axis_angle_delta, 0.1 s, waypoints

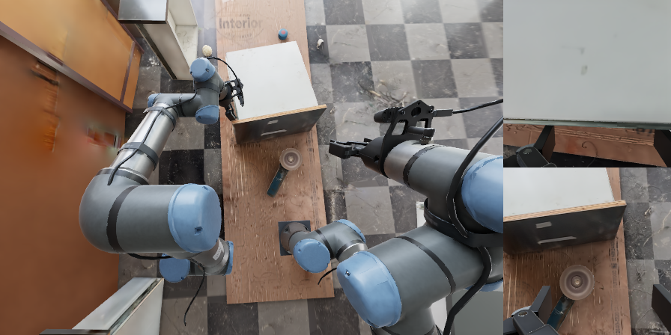R 376 -307 545, 45 -2 -89, 0 -100 2, 88. L 653 31 199, 3 -26 -97, -99 -15 1, 87. Camera 267 -24 975, 11 -3 -99, -5 -100 2

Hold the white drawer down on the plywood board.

left position: -1.1 -2.4 0.3; rotation: -0.39 -0.65 0.65 0.8; gripper: 8.7
